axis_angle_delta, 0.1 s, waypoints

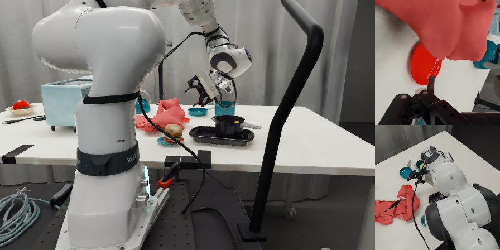R 699 -229 124, 48 64 -59, 37 46 80, 75. Camera -485 -121 338, 96 -8 -28, -8 -100 0

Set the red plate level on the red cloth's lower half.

position: 0.8 -0.6 -1.7; rotation: -0.83 0.49 0.26 3.6; gripper: 7.5
